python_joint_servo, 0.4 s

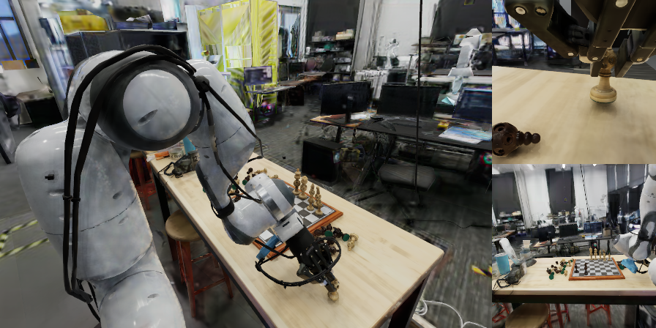R joints -23 -4 8 -152 -70 128 140, 355 -246 49, -11 -73 -67, -99 15 -1, 21. Camera -116 -311 611, 75 50 -43, 54 -84 -5
arm.servo_j([-0.405, -0.069, 0.144, -2.660, -1.218, 2.235, 2.439])
arm.gripper.move(0.021)

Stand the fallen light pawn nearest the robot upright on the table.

arm.servo_j([-0.408, -0.041, 0.140, -2.651, -1.231, 2.250, 2.456])
arm.gripper.move(0.000)
